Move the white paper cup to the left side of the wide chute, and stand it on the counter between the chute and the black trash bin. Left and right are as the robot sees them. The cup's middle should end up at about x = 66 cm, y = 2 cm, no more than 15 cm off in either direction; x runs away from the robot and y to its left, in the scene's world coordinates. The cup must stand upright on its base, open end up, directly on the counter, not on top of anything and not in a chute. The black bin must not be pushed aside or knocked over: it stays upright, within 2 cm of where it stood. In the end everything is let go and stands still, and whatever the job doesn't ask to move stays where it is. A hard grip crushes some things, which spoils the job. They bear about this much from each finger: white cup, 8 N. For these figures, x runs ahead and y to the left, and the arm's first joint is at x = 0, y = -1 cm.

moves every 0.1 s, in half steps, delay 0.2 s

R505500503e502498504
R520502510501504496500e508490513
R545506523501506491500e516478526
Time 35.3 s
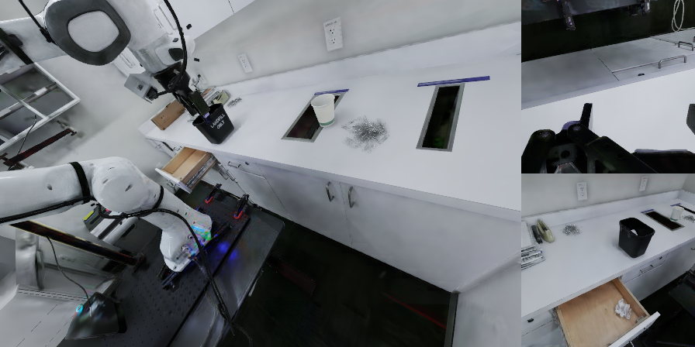C541 R429547378485597517432477570088e347476289

R574510538502510487500e529464545
R603518549503514482500e543450567
R630524559501518478500e557438589
R654528563500522476500e571432610
R671534570498522472500e585432625
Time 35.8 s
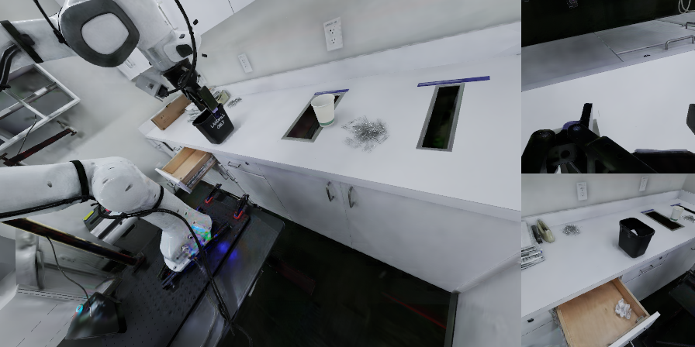C541 R441549384494597522434480572088e352472295

R683542574499522470500e601436638
R691552577500522468500e613444645
R693562577500520468500e625458648
R689570576502518467500e634472650
R683576574503516468500e639488646
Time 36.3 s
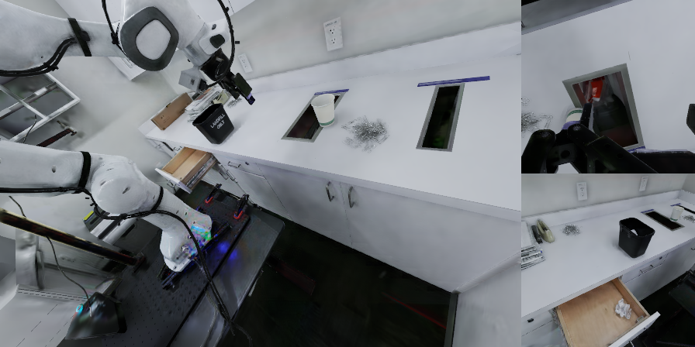C541 R474557398520595526441491580088e368463316

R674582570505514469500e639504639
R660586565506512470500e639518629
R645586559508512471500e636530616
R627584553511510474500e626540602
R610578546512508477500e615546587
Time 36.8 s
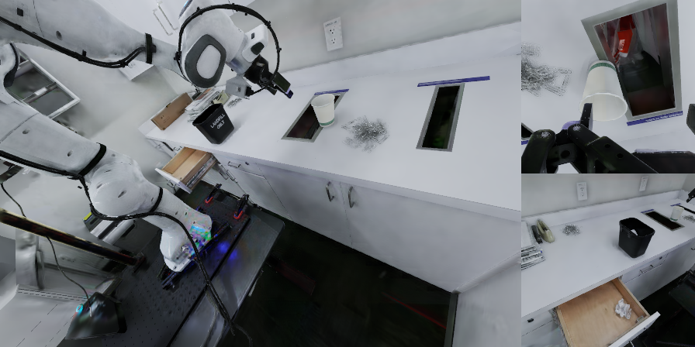C541 R501572409540587527446499584088e389463337

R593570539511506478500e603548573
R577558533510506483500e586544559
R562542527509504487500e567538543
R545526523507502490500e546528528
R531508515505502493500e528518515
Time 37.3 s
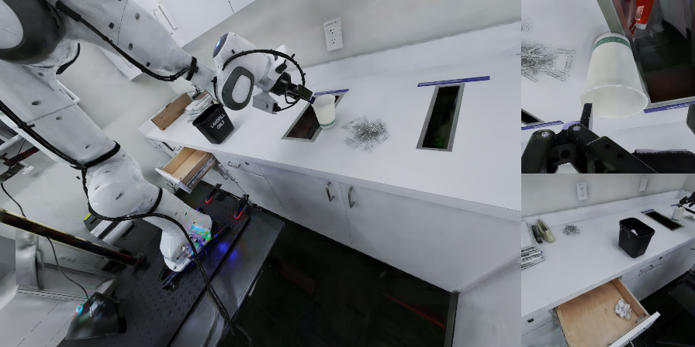C541 R513584413550581530448501585088e404468348

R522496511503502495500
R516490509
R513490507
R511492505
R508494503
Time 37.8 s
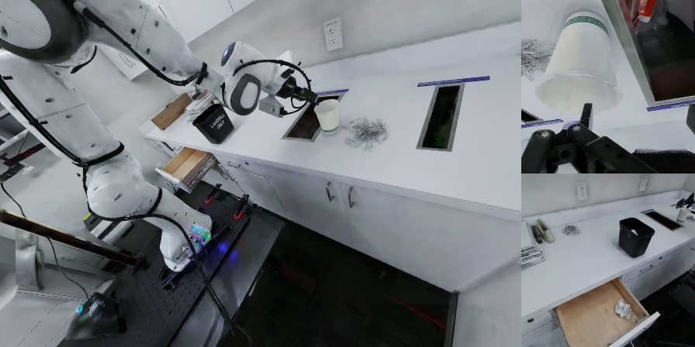C541 R516586415552580531448501586088e408471351

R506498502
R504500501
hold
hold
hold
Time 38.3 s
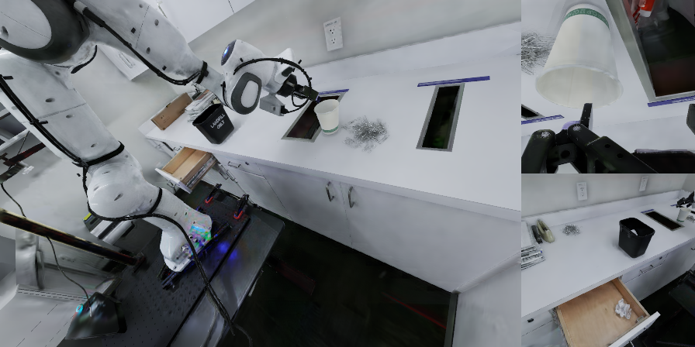C541 R517585415553579531449500586088e408471351

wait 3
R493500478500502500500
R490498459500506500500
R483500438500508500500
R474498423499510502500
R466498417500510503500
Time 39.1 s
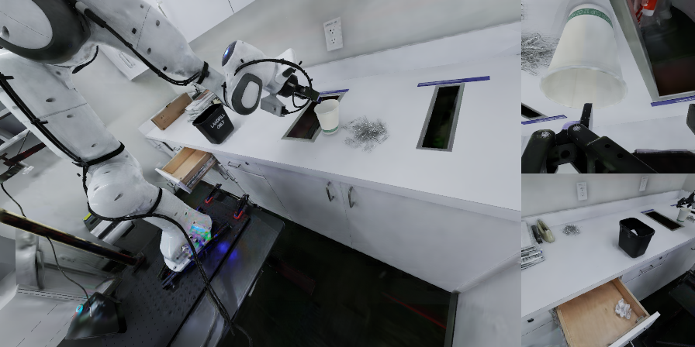C541 R519586412554579530451501587088e408471351

R462494416500510503500
R475510438502508501500
R489526460
R504542483
R518554503
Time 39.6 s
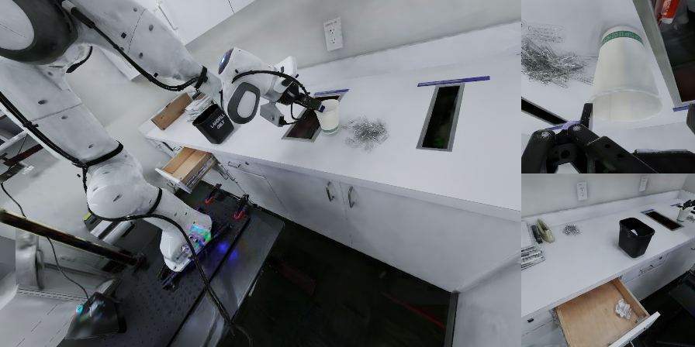C541 R518588400556579526457501590088e409471349

R526560516
R535562523
R537554524
R535548523
R529536518
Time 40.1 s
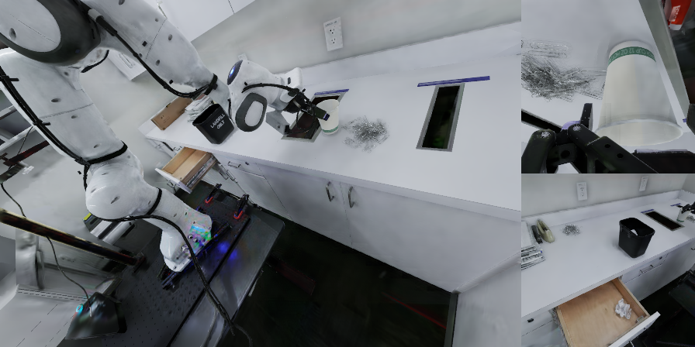C541 R521597401556579525458500591088e415475352

R523526516
R513514512502496501492
R509506509502496501492
R503500507502496501493
R499498504
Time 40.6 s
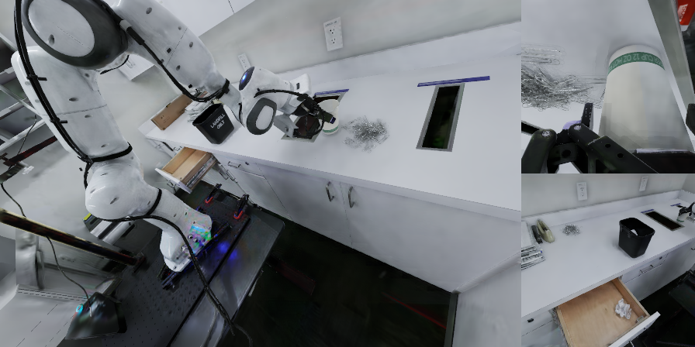C541 R525603403556579525458501591080e420479354

R498500503
R497500505
hold
hold
hold
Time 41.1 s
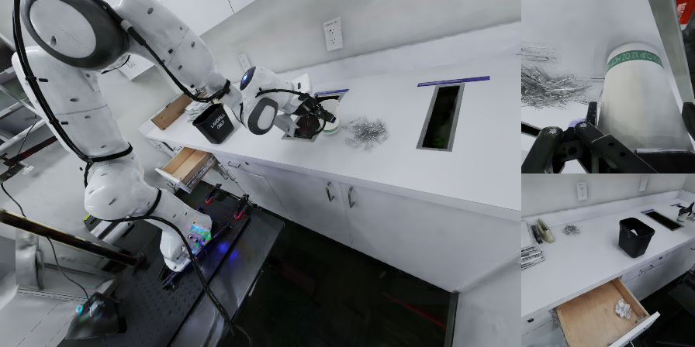C541 R525602403555579527457500590080e421480354

hold
R499488502
R498476499
R498452499
R495432497
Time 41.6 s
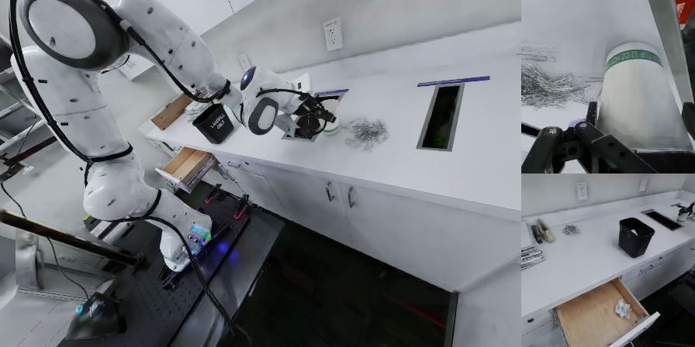C541 R526602404555579527456500590080e421479353

R493420495
R489418495
R486432492
R484450491
R481470492
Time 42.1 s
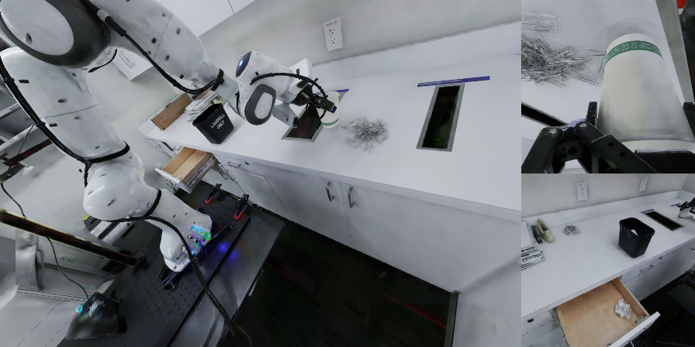C541 R528590405556578528457499590080e417475350

R480484490
R480492490
R480496490
R480496490
R480496490
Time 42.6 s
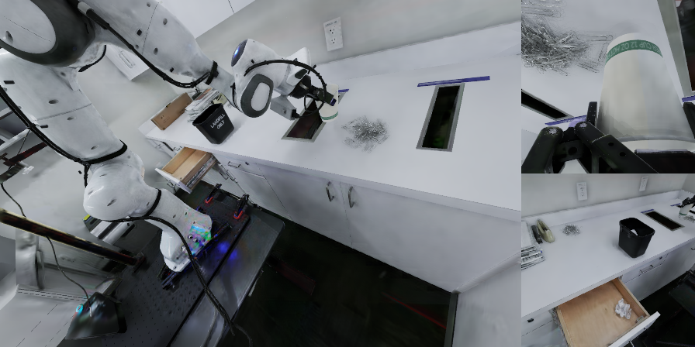C541 R528587405556578528457499590080e413473349

R480496490
R481496492
R486496492
R491498496
R498500496
hold
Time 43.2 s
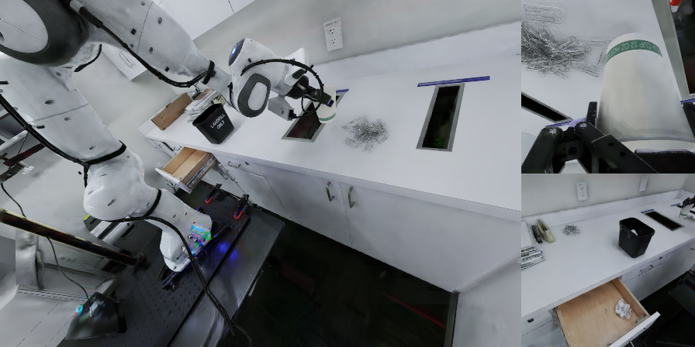C541 R525586404555579527457499590080e412472348

R503502500
R504502501
R504502501
R503502502
R504502501
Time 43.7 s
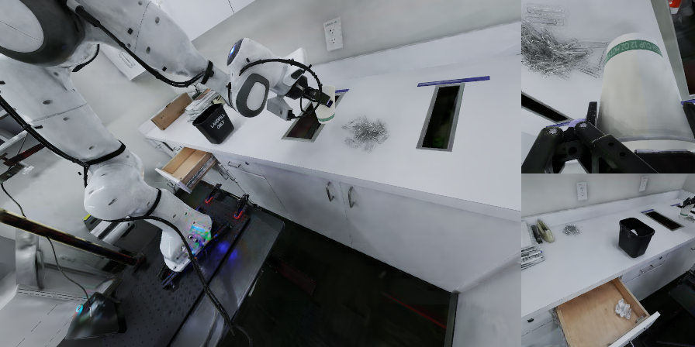C541 R525586403555579527456500590080e411472348

R504502501
R504502501
R504502501
R504502501
R503502502
R504502501
R504502501
R503502502
R504502501
R504500501
R504500501
R506498502
R503498502
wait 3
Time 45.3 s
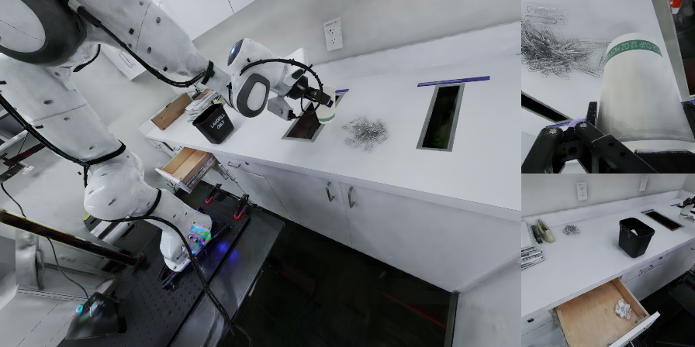C541 R525586403555579527456500590080e411472348

hold
R481500516500496500500
R464500530500494500500
R440498550500488500500
R421498559500486500500
R417496554501486498500
R412492548501484498500
R408490543500484500500
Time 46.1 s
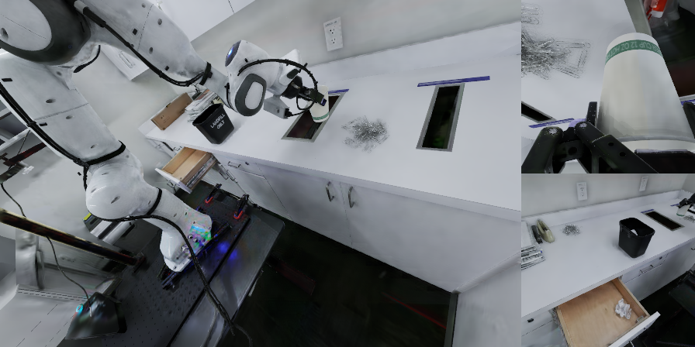C541 R518587413553579530450500587080e410471350

R405486543500482500500
R399484548500480500500
R397484552500478500500
R397486552500476500500
R422486530501482498500
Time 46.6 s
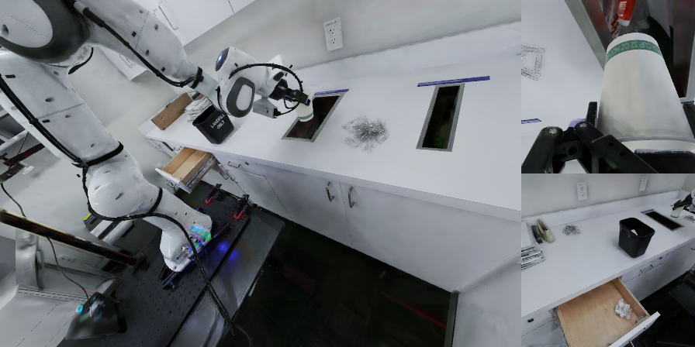C541 R503587426548579537439500580080e406470352

R423488529501482498500
R423488529501480498500
R414488537500478500500
R407488544500478500500
R403488546500478500500
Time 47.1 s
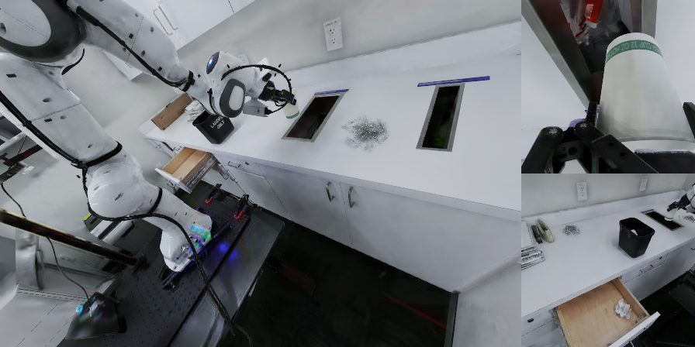C541 R493587435544579542430500572080e403469351

R402488548500478500500
R423488529502484501500
R426488528502486501500
R426490528500486500500
R416490536500484500500
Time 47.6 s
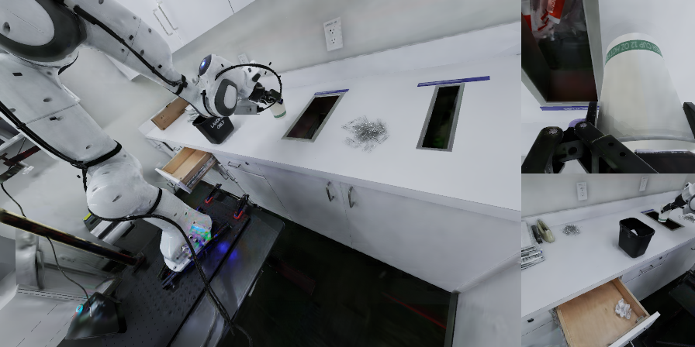C541 R479586446538579548421500562080e401468352

R428490525500488500500
R425498530500488500500
R425506530500488500500
R425510530500488500500
R435534525501492498500
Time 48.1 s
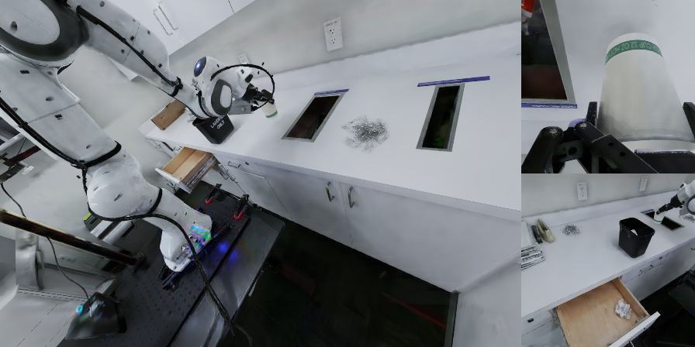C541 R468586454533579551416500555080e400468354

R447556519501494498500
R467572508
R479576502
R492564494
R499550492
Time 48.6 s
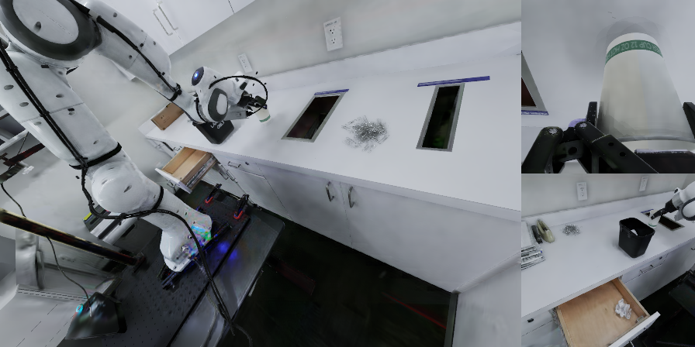C541 R459596459530579553414499550080e400471361

R500534493
R497522493
R497512498501500498508
R496504499501500498508
R496500499501500498507
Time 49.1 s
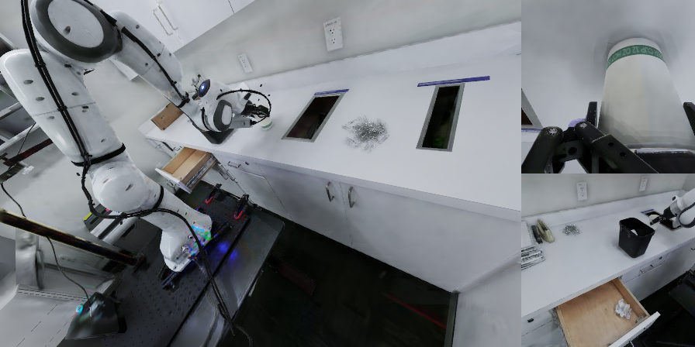C541 R459602458530579553414500551081e403474365

hold
hold
hold
hold
hold
R498502496
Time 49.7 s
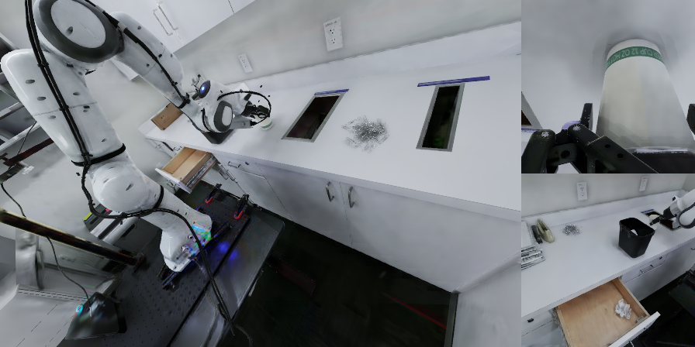C541 R458602458531579553414500550088e403475366

R499502494
R495492489
R491482481
R482460470
R476440458
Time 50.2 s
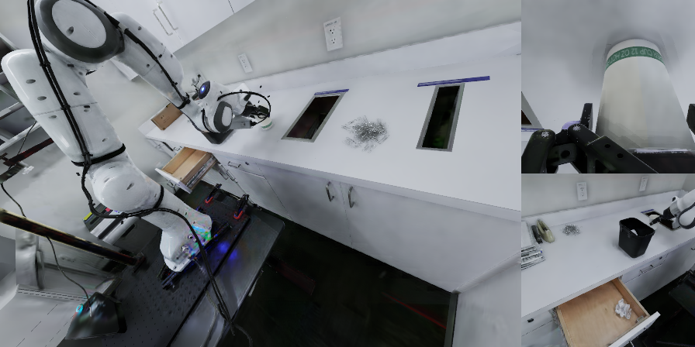C541 R458602458531579553414500550088e402474365

R468418445
R462408433
R459414434
R459424437495500504500
R469450451495502504500
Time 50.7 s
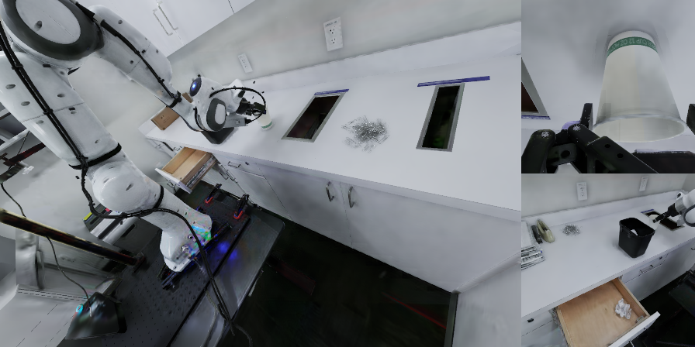C541 R455592452532577555414500550088e397469358

R477470464495502504500
R483486476495500504500
R486496482
R490498486
R492498487
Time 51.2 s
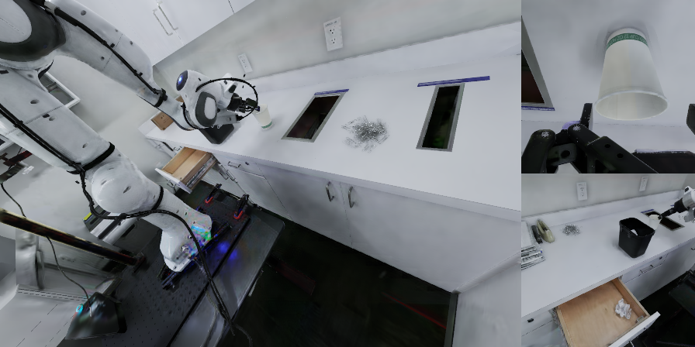C541 R452586448532578554414500550088e391464349

R493494490
R495492494
R496494495
R498498499
hold
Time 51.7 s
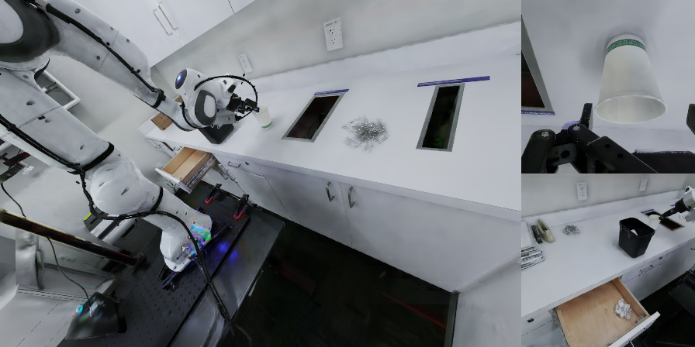C541 R452585446531579553414500551088e390464347

hold
hold
hold
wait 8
R502500504
R502498504
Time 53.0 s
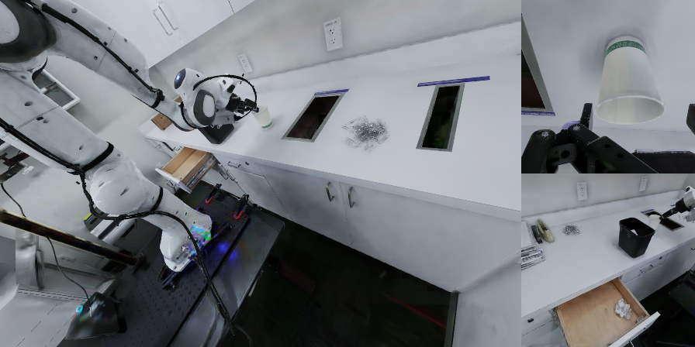C541 R451586446531579552414500551088e389464347

R502496504
R502496504
R502496504
hold
hold
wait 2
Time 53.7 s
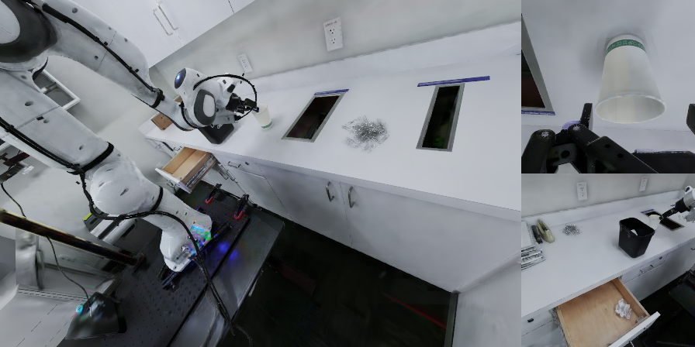C541 R451585446531579553414500551088e390464347

hold
hold
hold
hold
hold
